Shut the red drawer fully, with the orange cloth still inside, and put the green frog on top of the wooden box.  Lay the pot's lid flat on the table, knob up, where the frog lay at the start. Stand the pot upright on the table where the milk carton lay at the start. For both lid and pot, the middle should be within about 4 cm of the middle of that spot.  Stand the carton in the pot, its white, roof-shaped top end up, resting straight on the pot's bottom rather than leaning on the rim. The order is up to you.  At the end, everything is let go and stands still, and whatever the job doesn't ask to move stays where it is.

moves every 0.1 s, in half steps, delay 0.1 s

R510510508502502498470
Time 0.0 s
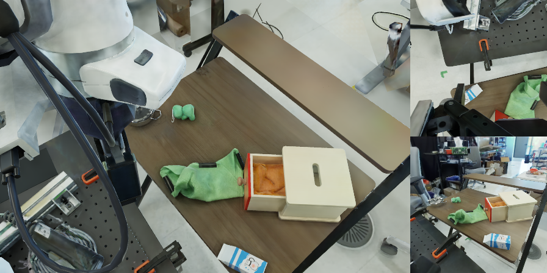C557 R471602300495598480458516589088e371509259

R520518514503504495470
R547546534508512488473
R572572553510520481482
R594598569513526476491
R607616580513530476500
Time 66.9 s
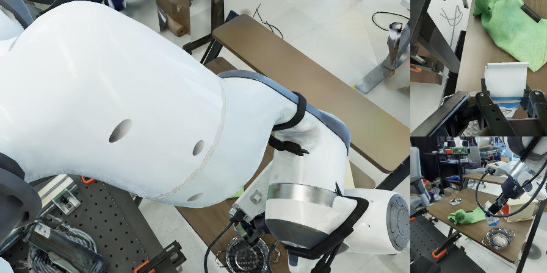C557 R520671312453583531564507576037e458540283

R534552414546494541490
R534574453531496528490
R533584482521498518490
R528570504510500510490
R525548511506500507490
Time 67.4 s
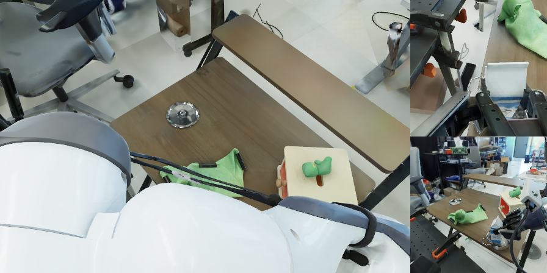C557 R521679294435559548559500580037e471563267

R522522507
R521506501
R519504496
R516504496
R513504495499504504490
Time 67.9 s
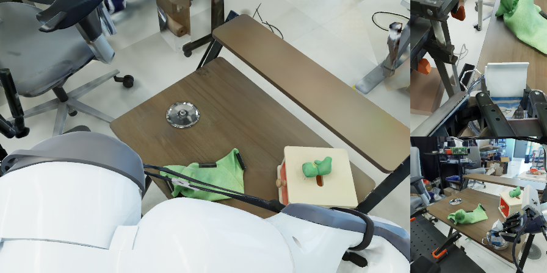C557 R522683296434558548558499581037e473570267

R511506495499504504490
R511504495499504504490
R511504495
R509504496
R507504496
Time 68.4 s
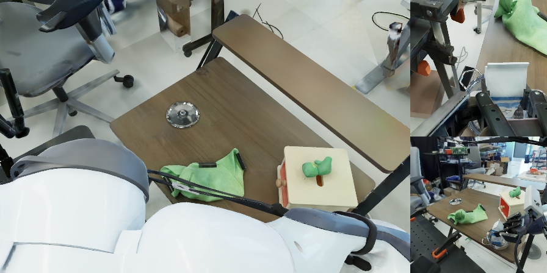C557 R523683296433556549559500581037e473573267

R505504497
R504504499
R502504500
R500504500
R500504500
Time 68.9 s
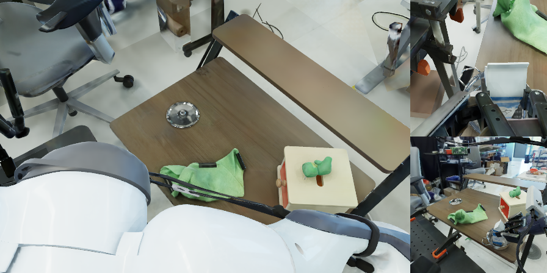C557 R524683295434556549560500580037e473574267

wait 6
R500504500500500498540
R500502500500500498540
R500502500500500498540
R494494501500500502540
R503478493502500502535
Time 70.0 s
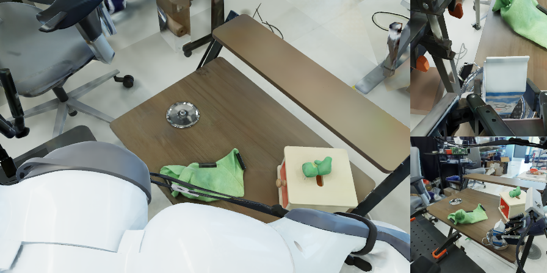C557 R524685295434558549560501580057e473574267

R513466487502500502526
R536432469502500502517
R557398454502500502509
R561376451
R554372451
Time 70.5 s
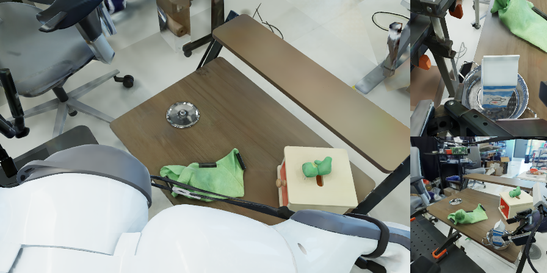C557 R529679292435559549560500580088e473574266

R534398461
R518424473
R504454483501498506500
R495470489501496506500
R494480491501498506500
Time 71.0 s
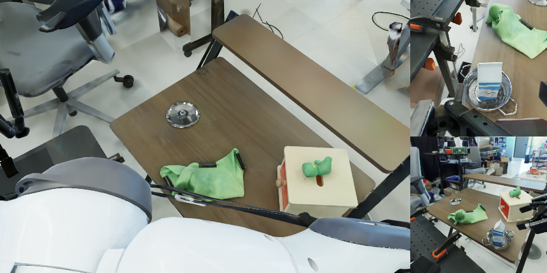C557 R536664288436559550561499579088e473574263

R491484490501498506500
R493484489501498506500
R493484489501498506500
R496488491
R499492494
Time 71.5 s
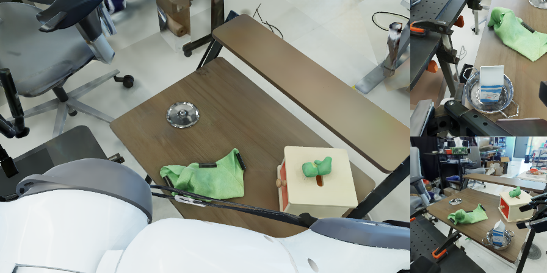C557 R535663287435558549560500580088e473575263

R500496498
hold
hold
hold
hold
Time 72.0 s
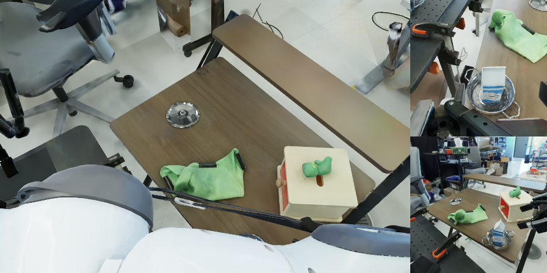C557 R535662286434557550560500580088e473576262

hold
hold
hold
hold
hold
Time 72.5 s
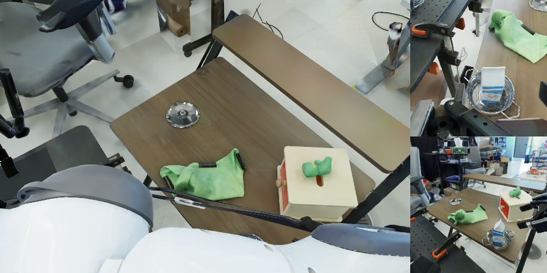C557 R535662287434557550560500580088e473576262

hold
hold
hold
hold
hold
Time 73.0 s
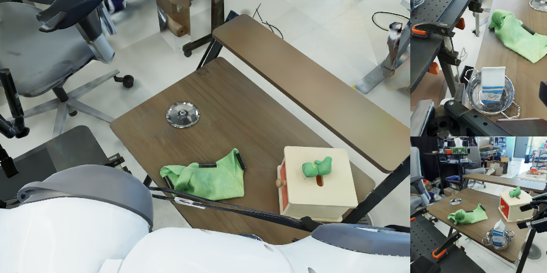C557 R535662287434557550560500580088e473576262

hold
hold
hold
hold
hold
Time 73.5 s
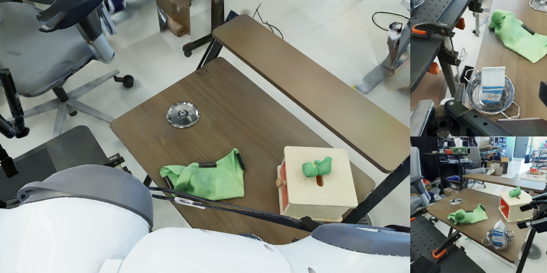C557 R535662287434557550560500580088e473576262

done
